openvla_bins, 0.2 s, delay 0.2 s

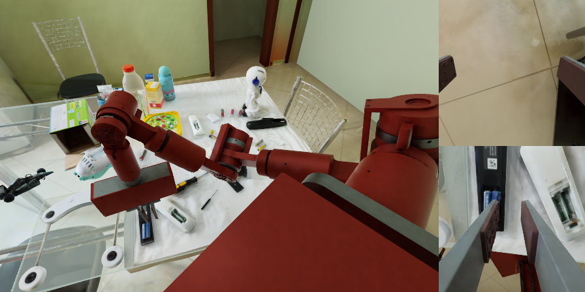R -184 187 559, -1 70 72, 93 -27 27, 20. L -400 895 513, -17 57 81, 71 -50 50, 94. Base. Head -46 45. Camera 585, -1 -71 -70

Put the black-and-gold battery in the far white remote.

131 121 134 128 127 127 48 128 128 128 128 128 128 255 128 128 128 128 128
